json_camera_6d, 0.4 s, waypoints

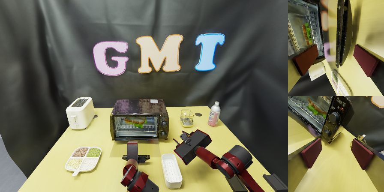R 192 220 734, -27 -9 96, 78 -60 17, 58. L -49 306 695, -1 22 97, 2 97 -22, 69. Base. Camera 640, -1 -91 -41
{"right": {"position": [0.192, 0.220, 0.734], "rotation": [-0.559, -0.795, -0.233, 0.783, -0.600, 0.168], "gripper": 0.058}, "left": {"position": [-0.049, 0.306, 0.695], "rotation": [1.000, -0.020, 0.013, 0.022, 0.974, -0.224], "gripper": 0.069}, "base": [0.000, 0.000, 0.000]}

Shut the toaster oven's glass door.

{"right": {"position": [0.192, 0.220, 0.734], "rotation": [-0.560, -0.795, -0.233, 0.782, -0.600, 0.168], "gripper": 0.056}, "left": {"position": [-0.045, 0.318, 0.719], "rotation": [1.000, -0.014, 0.014, 0.017, 0.974, -0.224], "gripper": 0.070}, "base": [0.000, 0.000, 0.000]}
